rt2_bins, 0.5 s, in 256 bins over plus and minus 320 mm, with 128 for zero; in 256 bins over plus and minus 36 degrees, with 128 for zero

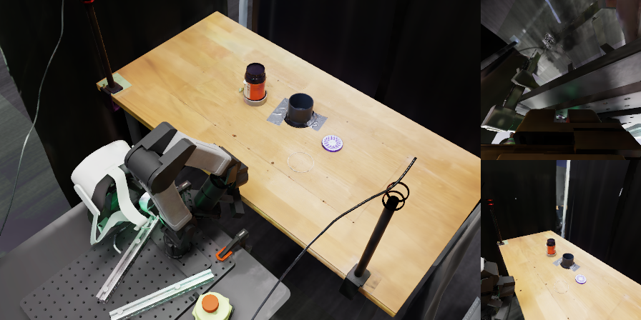R 51 67 14, -36 26 -90, -54 -84 -2, 0. Camera -297 -553 1137, 43 45 -78, 73 -69 0

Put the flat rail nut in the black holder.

0 128 128 128 128 128 129 255
